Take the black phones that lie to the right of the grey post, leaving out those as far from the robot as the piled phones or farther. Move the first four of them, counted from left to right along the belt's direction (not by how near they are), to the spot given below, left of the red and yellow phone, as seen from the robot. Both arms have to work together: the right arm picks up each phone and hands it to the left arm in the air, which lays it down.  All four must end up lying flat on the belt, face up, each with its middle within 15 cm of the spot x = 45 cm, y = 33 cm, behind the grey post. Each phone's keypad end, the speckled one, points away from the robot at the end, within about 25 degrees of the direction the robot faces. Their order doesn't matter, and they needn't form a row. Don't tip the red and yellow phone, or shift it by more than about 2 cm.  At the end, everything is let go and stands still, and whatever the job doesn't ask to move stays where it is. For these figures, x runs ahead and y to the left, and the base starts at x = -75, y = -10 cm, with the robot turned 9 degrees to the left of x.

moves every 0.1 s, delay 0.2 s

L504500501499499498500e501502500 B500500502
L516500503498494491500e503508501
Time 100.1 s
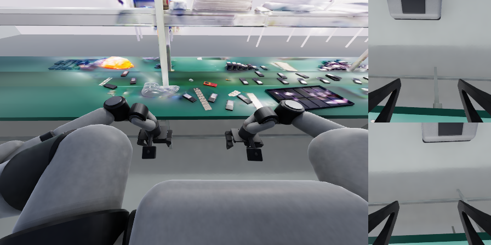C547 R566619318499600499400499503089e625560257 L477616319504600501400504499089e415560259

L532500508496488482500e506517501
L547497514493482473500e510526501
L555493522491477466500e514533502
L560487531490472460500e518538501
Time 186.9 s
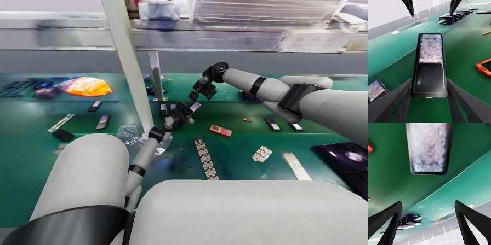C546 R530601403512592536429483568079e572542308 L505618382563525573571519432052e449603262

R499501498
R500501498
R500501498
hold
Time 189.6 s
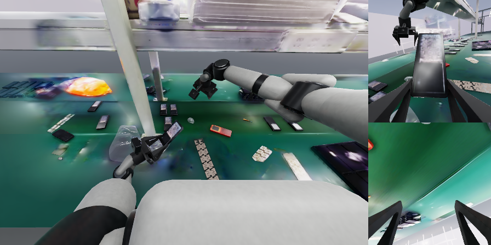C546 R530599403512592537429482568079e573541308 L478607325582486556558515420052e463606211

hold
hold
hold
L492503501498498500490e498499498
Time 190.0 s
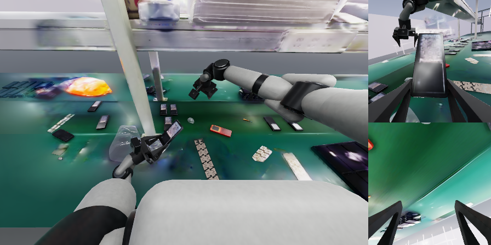C546 R530599403512592537429482568079e573541308 L478606325582485556558516420052e463606211

L472508502496493502490e491496496
L444514503493486505490e481491492
L421516502491481507490e473487489
L409508499492479508490e470483489
L408494498495479508490e470482491
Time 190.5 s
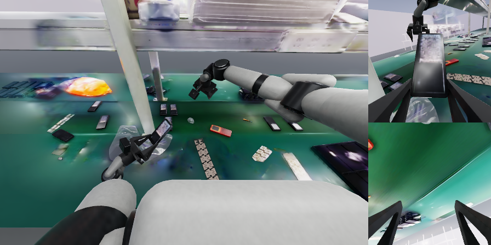C546 R530599403512592537429482568079e573541308 L462607326574491567567516428052e459604209

L416484497497480508490e473482493
L434481497499484507490e478485495
L459487498499491504490e485490497
L484497500499497501490e493495499
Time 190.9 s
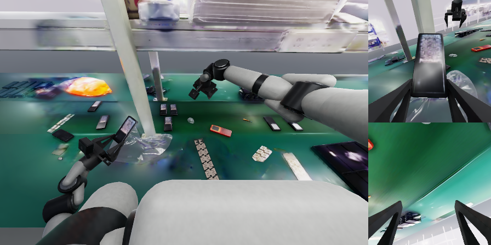C546 R530599403512592537429482568079e573541308 L424601324549502587584524452052e449598205

L496502501
L498503500
L498503500
L498503500
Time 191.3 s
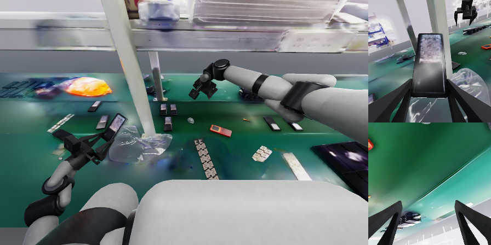C546 R530599403512592537429482568079e573541308 L420600324547502588585524454052e446596205

L498503501
L498503501
hold
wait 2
L498503505499499499490e499502503
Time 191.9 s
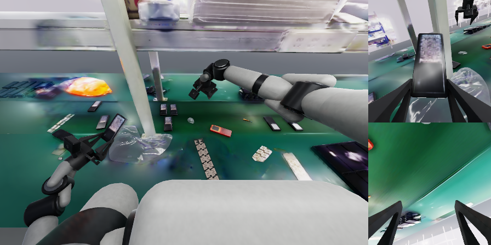C546 R530599403512592537429482568079e573541308 L420600324547503588585524454052e446596205

L494510519497496495490e496506513
L490520538494492491490e492511527
L491526557491491490490e487513542
L494531570487490490490e483512554
L501533578484491492490e482508562
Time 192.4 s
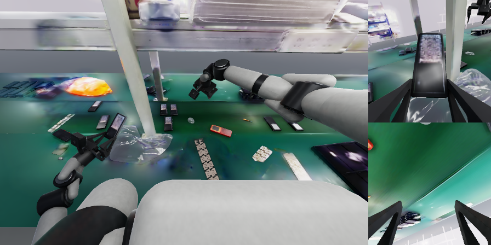C546 R530599403512592537429482568079e573541308 L416608334540505592591511460052e444598212

L508531579481492496490e482503567
L513527574480493501490e483496567
L514520564480494506490e485489564
L513514551481495510490e487485557
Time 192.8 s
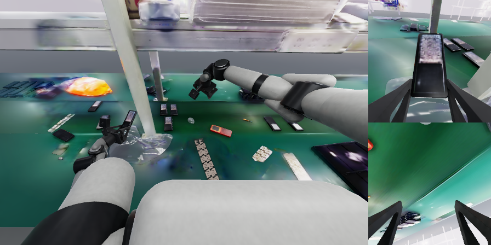C546 R530599403512592537429482568079e573541308 L418626363529526592596490473052e437601235

L508506539484496512490e490483548
L503500527489497512490e493484536
L499497516494498509490e496489522
L498497508498499504490e498495510
